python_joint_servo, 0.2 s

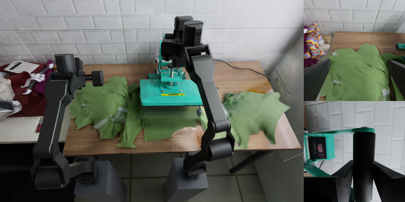R joints 10 82 97 -32 2 -87, 428 -162 429, 95 14 -30, 30 0 95, 24. L joints 0 70 74 -44 0 -1, 353 229 293, 78 0 -63, 0 -100 1, 86. Camera -182 -36 895, 55 -3 -83, -4 -100 0
right.servo_j([0.172, 1.430, 1.685, -0.560, 0.029, -1.518])
right.gripper.move(0.024)
left.servo_j([0.006, 1.214, 1.298, -0.767, 0.008, -0.009])
left.gripper.move(0.086)

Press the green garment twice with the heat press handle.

right.servo_j([0.183, 1.369, 1.603, -0.537, 0.034, -1.511])
right.gripper.move(0.019)
